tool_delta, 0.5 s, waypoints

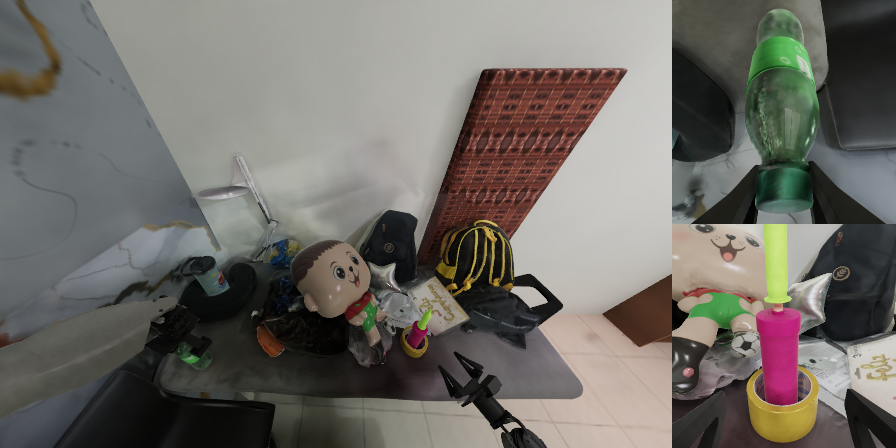R 372 743 210, -49 1 87, 87 0 49, 75. L -481 618 234, -41 91 10, -31 -4 -95, 30. Base. Camera 878, 0 61 79, 100 0 0

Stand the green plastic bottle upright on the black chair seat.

R500500500500500500501 L508496516501500500486 B500500500
